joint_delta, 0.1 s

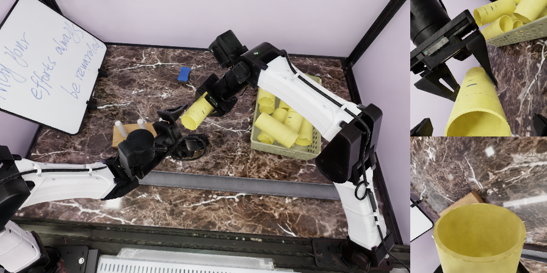R joints 42 136 132 -62 -22 77, 395 -9 144, 5 53 -85, -56 -69 -47, 52. L joints -52 105 44 51 -10 57, 335 29 157, 74 -64 -18, -46 -30 -83, 92. Camera 0 5 724, 45 -3 -89, -2 -100 2

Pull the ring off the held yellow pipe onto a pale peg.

R500500500500500500459 L500500500500500500496
